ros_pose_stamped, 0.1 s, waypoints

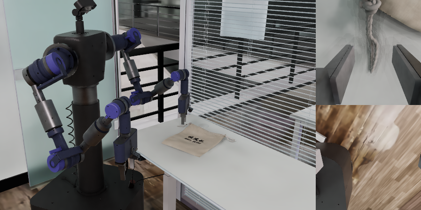R 423 -466 112, 1 2 -100, 1 -100 -1, 90. L 451 308 42, 0 0 -100, 6 -100 0, 36. Camera 977 -1620 878, -32 88 -34, 94 34 0
right_pose: {position: {x: 0.4230, y: -0.4663, z: 0.1122}, orientation: {x: -1.000, y: -0.006, z: -0.007, w: 0.007}}
right_gripper: {position: 0.0896}
left_pose: {position: {x: 0.4509, y: 0.3078, z: 0.0418}, orientation: {x: -0.999, y: -0.032, z: -0.002, w: 0.001}}
left_gripper: {position: 0.0362}

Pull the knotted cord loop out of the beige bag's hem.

left_pose: {position: {x: 0.4497, y: 0.3071, z: 0.0240}, orientation: {x: -1.000, y: -0.026, z: 0.002, w: -0.001}}
left_gripper: {position: 0.0373}
